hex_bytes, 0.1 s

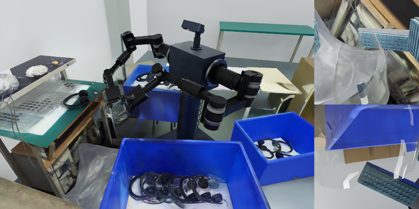R -237 717 935, 32 43 -84, 95 -14 29, 76. L -242 676 923, -80 56 -19, -46 -40 79, 66. Camera 775, 0 56 83, 100 0 0

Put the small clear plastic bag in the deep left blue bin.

80080080080080080040B7C97EC8197C37A3818318
